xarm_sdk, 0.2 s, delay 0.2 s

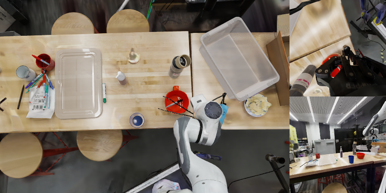R 280 -346 149, -1 0 -100, -59 81 1, 22. Camera 349 -83 1401, 12 -7 -99, -50 -86 0
arm.set_servo_cartesian([279.7, -346.1, 148.7, 179.7, -0.3, -143.6])
arm.set_gripper_position(211)

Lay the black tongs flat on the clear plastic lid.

arm.set_servo_cartesian([309.4, -317.7, 145.4, 179.8, -0.3, -148.1])
arm.set_gripper_position(0)
